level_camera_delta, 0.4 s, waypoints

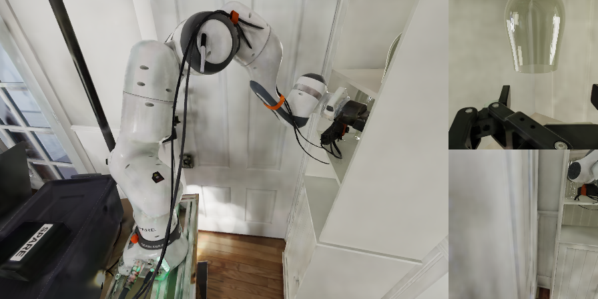R 488 232 439, 59 9 -80, 81 -3 59, 88. Camera 355, -2 53 85, 100 4 0

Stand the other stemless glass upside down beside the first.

R499510494501502505501
